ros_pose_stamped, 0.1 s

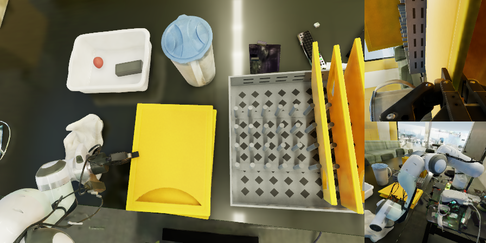R 542 193 72, 29 -93 -24, -2 24 -97, 14. Camera 453 -195 906, 25 24 -94, 6 -97 -24
pose: {position: {x: 0.5421, y: 0.1928, z: 0.0716}, orientation: {x: -0.099, y: 0.780, z: -0.608, w: 0.108}}
gripper: {position: 0.0141}

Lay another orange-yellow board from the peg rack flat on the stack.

pose: {position: {x: 0.5509, y: 0.1920, z: 0.0879}, orientation: {x: -0.090, y: 0.820, z: -0.553, w: 0.116}}
gripper: {position: 0.0458}
